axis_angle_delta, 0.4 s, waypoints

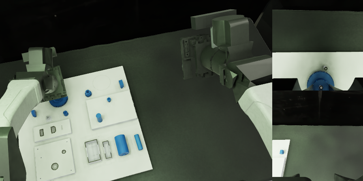R 340 -254 227, 75 0 -66, -1 -100 -1, 74. L 456 160 34, 51 1 -86, 1 -100 -1, 30. Camera -2 -2 819, 46 -11 -88, -25 -97 -1

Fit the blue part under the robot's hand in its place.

right position: 0.0 0.0 0.0; rotation: 0.09 0.99 -0.11 0.1
left position: -0.2 0.0 -0.2; rotation: -0.04 0.56 -0.83 0.8; gripper: 2.5
